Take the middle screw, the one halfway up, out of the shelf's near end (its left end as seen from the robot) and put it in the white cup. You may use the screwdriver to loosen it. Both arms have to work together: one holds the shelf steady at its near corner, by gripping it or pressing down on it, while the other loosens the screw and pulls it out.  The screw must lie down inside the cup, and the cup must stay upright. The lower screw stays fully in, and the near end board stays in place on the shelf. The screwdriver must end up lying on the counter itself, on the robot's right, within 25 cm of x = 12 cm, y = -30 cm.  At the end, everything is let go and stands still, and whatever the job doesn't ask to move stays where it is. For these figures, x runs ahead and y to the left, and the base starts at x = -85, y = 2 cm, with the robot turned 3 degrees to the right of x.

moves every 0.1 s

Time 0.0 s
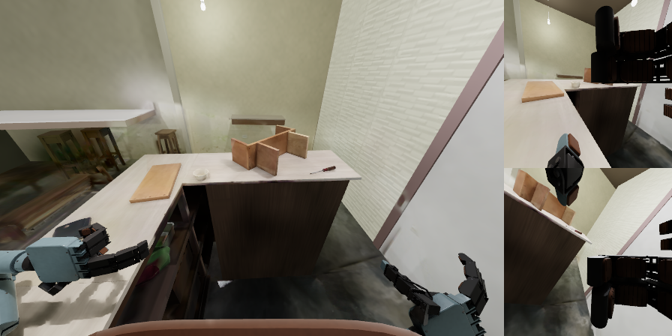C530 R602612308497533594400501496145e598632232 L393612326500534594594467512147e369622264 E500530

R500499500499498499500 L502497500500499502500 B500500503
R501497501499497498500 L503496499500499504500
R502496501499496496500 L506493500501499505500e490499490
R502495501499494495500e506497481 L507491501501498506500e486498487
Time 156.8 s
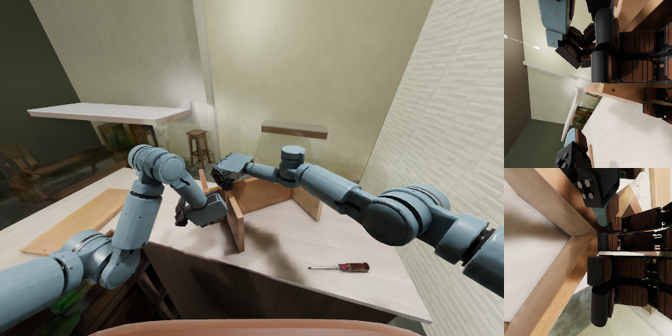C530 R472591379498600501553501415000e558547299 L450593364454482587549577541114e426584301 E500530

R500503500
R500502500
R501502499
R501502499
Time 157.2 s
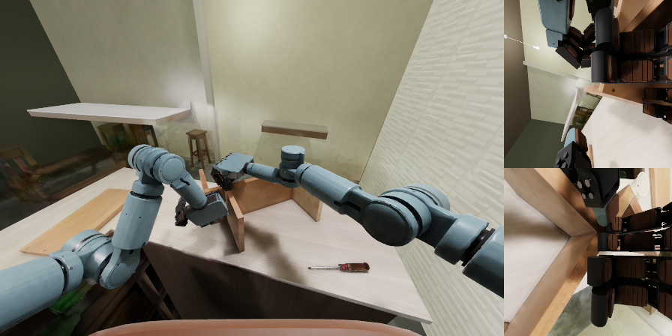C530 R472591379498600501553501415000e558547299 L450593364454482587549577541115e426584301 E500530

R501503500
R500503500
R500502499
R501502499
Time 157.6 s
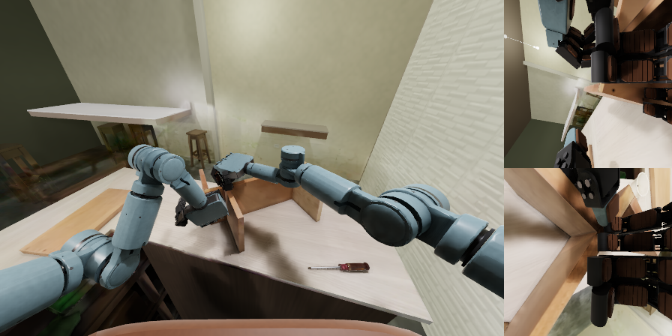C530 R472591379498600501553501415000e558547299 L450593364454482587549577541115e426584301 E500530

R501502500
R501503500
R501503500
R500502499
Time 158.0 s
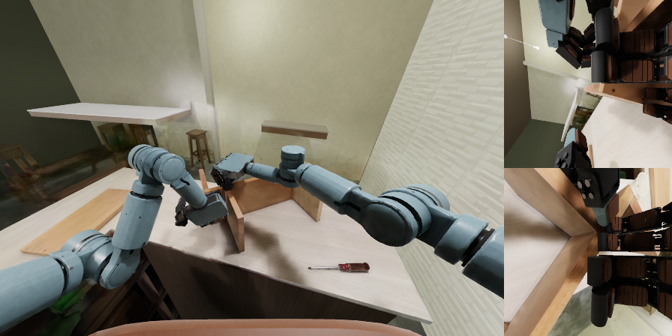C530 R472591379498600501553501415000e558547299 L450593364454482587549577541115e426584301 E500530

R500502499 L500501499499500500495
R501503500 L499502499499500500495
R501503500 L498502500
R501502500 L499502500
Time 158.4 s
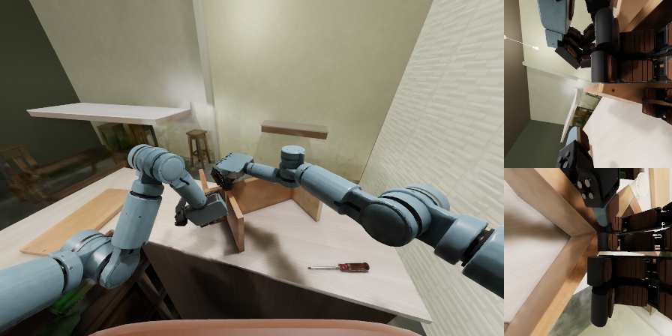C530 R472591379498600500553501415000e558547299 L450593364455483588549577541110e426584301 E500530

R501502500 L500503500499500500500
R500502499 L500502500
R500502499 L500501500499500500496
R501503499 L500502500
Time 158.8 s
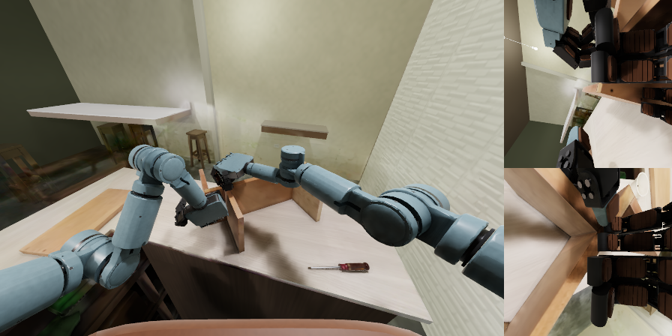C530 R472591379498600501553501415000e558547299 L451594364455483588549577540106e426584301 E500530

R501503500 L500502500499500499500
R501502500 L500502500
R500502500 L500502501499500500500
R500503499 L501502500
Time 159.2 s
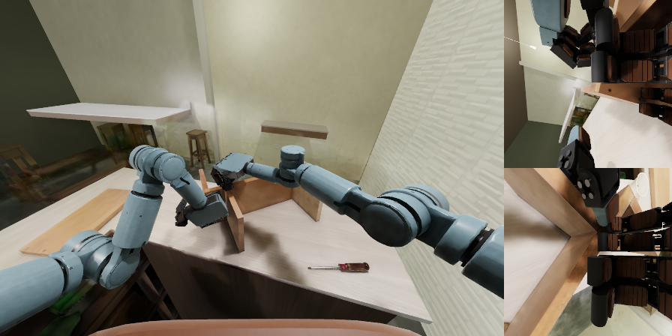C530 R472591379498600501553501415000e558547299 L451594364455485588550578539103e426584301 E500530

R501503499 L500502500499500500500
R501502500 L500502501498501499500
R500502500
R501503499 L500502500498500500496
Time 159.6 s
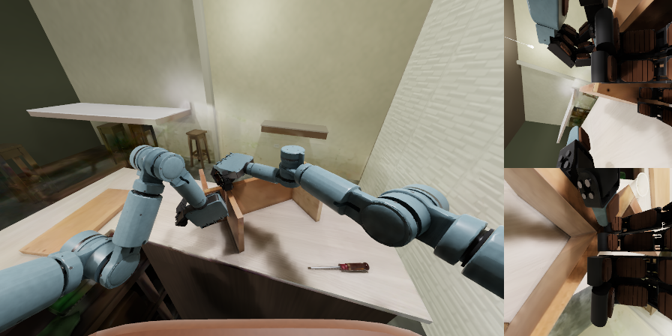C530 R472591379498600501553501415000e558547299 L451595365456487589551578537101e426584301 E500530

R501503499 L500502501497500500495
R501502500
R500502499
R500503499
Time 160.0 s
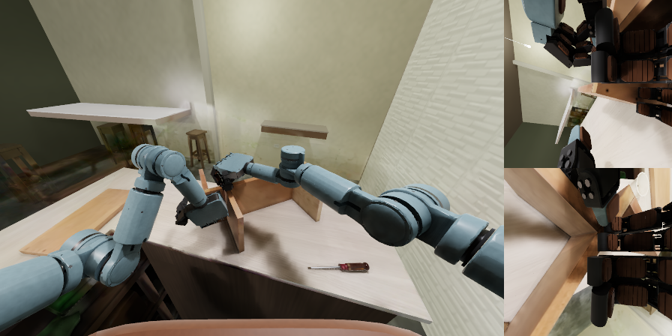C530 R472591379498600501553501415000e558547299 L451596365456489589551579535098e426583301 E500530

R501502500
R501502500
R500502500
R500503499
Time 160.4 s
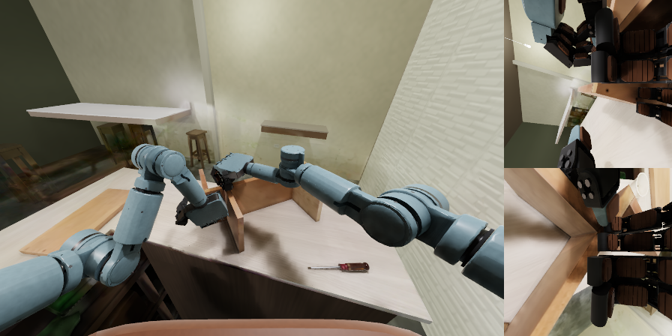C530 R472591379498600500553501415000e558547299 L451596365456489589551579535098e426583301 E500530

R501503499
R501502500
R501502500
R501503499
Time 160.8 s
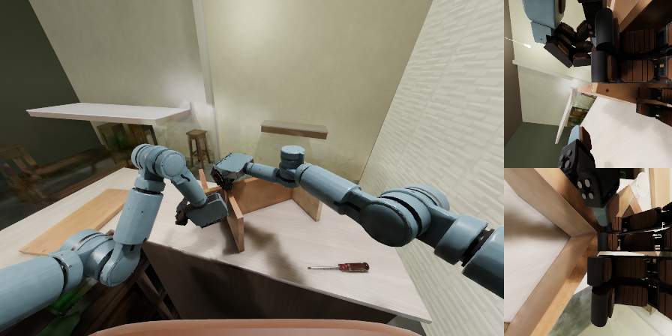C530 R472591379498600501553501415000e558547299 L451596365456489589551579535098e426583301 E500530

R500503499
R500502499
R501502500
R501502500
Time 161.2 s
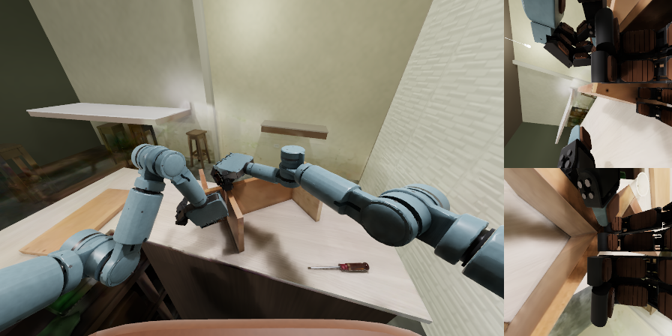C530 R472591379498600500553501415000e558547299 L451596365456489589551579535098e426583301 E500530

R501503500 L500501501499501499500
R500503499 L500502502
R500502499 L499502502498500499500
R501502499 L500502502497501499500
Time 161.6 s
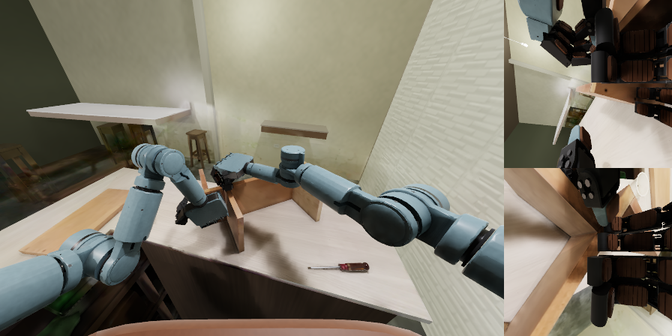C530 R472591379498600501553502415000e558547299 L451596365457492590552579533096e426582301 E500530

R501503500
R500502500 L500501501498501499496
R500502499 L500501502497501499500
R501503499
